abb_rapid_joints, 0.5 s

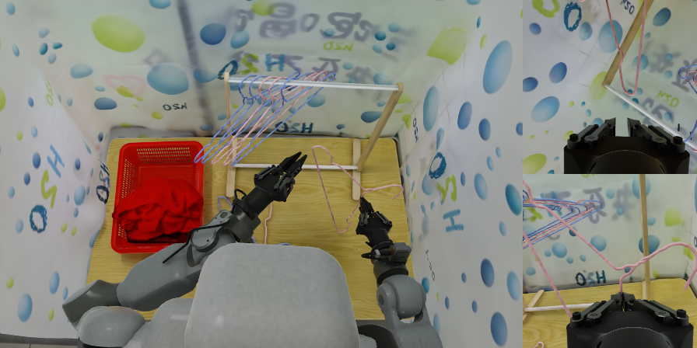R joints 72 -58 -133 131 44 -20 3, 415 -282 221, 89 18 -41, 13 -98 -16, 4. L joints 46 -61 21 -133 124 -12 33, 430 -96 445, 76 -65 1, 57 67 -47, 19. Camera 12 -29 1352, 38 2 -93, 5 -100 0
T_ROB_R: MoveAbsJ [72.5,-58.2,-132.8,130.7,44.3,-20.3,2.6], vmax, fine, tool0;
T_ROB_R: g_MoveTo 4.2;
T_ROB_L: MoveAbsJ [45.9,-61.0,20.6,-132.9,124.4,-11.8,32.7], vmax, fine, tool0;
T_ROB_L: g_MoveTo 18.6;

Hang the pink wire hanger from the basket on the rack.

T_ROB_R: MoveAbsJ [75.3,-56.1,-136.8,127.2,36.8,-11.8,-0.4], vmax, fine, tool0;
T_ROB_R: g_MoveTo 0.0;
T_ROB_L: MoveAbsJ [44.4,-62.4,15.5,-136.5,118.9,-10.8,32.6], vmax, fine, tool0;
T_ROB_L: g_MoveTo 19.7;
